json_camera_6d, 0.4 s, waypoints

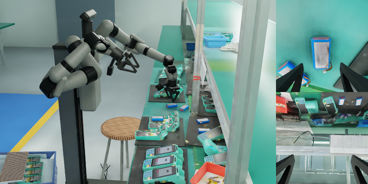R -11 -113 1556, 79 60 10, 13 -33 93, 89. L 218 43 2123, 0 94 35, -33 -33 88, 56. Camera 828, 0 -94 -34
{"right": {"position": [-0.011, -0.113, 1.556], "rotation": [-0.597, 0.726, 0.342, 0.133, -0.330, 0.934], "gripper": 0.089}, "left": {"position": [0.218, 0.043, 2.123], "rotation": [-0.944, 0.114, -0.309, -0.330, -0.335, 0.883], "gripper": 0.056}}

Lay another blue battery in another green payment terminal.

{"right": {"position": [-0.010, -0.115, 1.557], "rotation": [-0.596, 0.726, 0.342, 0.135, -0.330, 0.934], "gripper": 0.089}, "left": {"position": [0.219, 0.083, 2.137], "rotation": [-0.947, 0.115, -0.299, -0.320, -0.335, 0.886], "gripper": 0.058}}
